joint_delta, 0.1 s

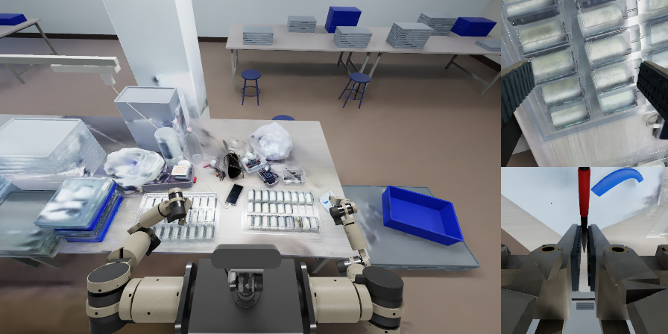R joints 136 -76 68 65 12 -67 22, 614 -550 56, 66 -7 -74, 12 99 1, 4. L joints -135 -81 146 -112 -39 125 -148, 425 328 152, 16 7 -98, 97 -22 14, 75. Camera -104 0 1184, 65 -1 -76, 0 -100 2

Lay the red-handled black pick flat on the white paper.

R495498500491497514500496 L500500500500500500500501
